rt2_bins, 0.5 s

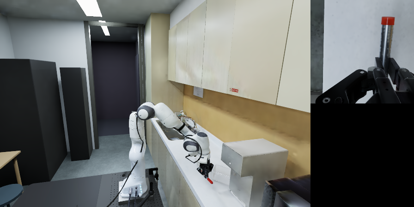R 483 -183 90, 17 2 -99, 98 10 17, 16. Camera -98 -1107 863, 20 96 -21, 98 -21 0

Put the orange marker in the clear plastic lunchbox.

0 155 155 144 125 144 168 255
